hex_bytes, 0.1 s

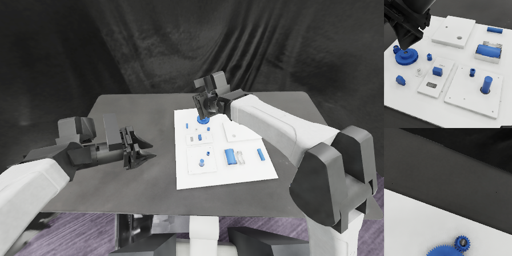R 41 480 388, -31 70 64, 90 0 43, 46. L -153 417 180, 81 43 41, 45 0 -89, 35. Camera 547, -3 84 54, 100 4 0

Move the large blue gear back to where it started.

7DF80082C8077F380760C800800800800800800870
